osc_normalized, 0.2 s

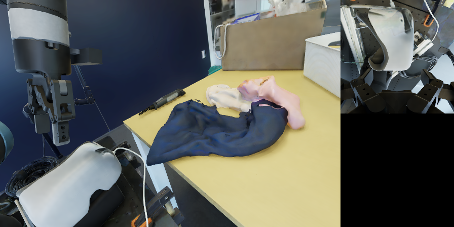R 228 -22 232, -40 -14 -91, 35 -94 -1, 85. Camera 303 -361 362, 39 78 -49, 81 -54 -23

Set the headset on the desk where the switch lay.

[-0.002, 0.002, -0.002, 0.000, 0.000, 0.000, -1.00]
